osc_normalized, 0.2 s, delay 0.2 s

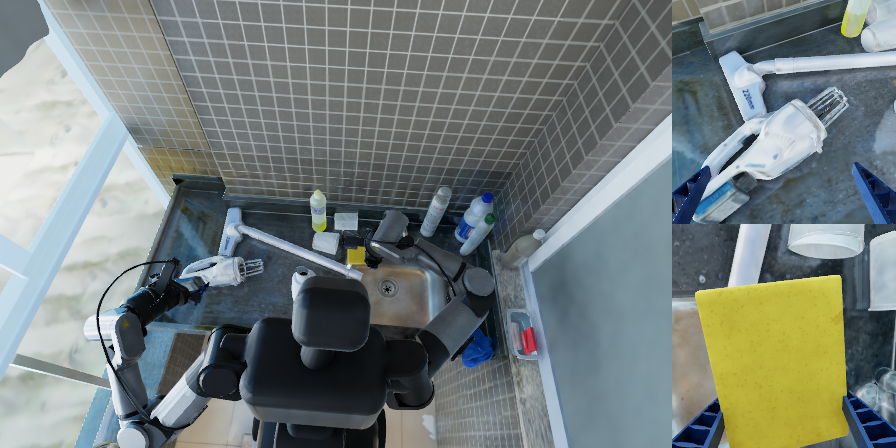R 427 -137 323, 24 13 -96, 97 -3 24, 75. L 243 421 418, 76 -28 -59, -37 -93 -4, 101. Camera -152 -47 1468, 52 3 -86, 8 -100 1

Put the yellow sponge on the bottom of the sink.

[-0.238, -0.059, 0.151, 0.003, -0.044, 0.022, -0.38, 0.000, 0.000, 0.000, 0.000, 0.000, 0.000, -1.00]
